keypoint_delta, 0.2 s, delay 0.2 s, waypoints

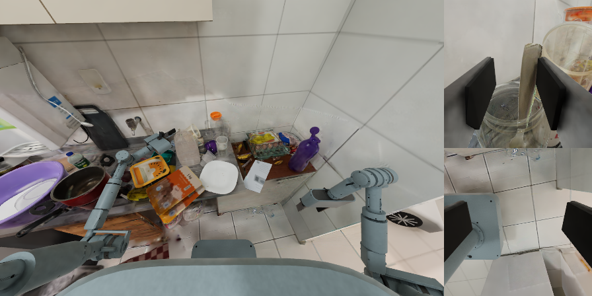R 416 645 204, -1 100 5, 100 1 -1, 88. L -308 517 635, 62 1 79, 79 0 -62, 39. Base. Camera 680, -1 73 69, 100 1 0

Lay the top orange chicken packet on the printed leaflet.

R500500500500499500500500501 L498498494532500475467500525 B500500500
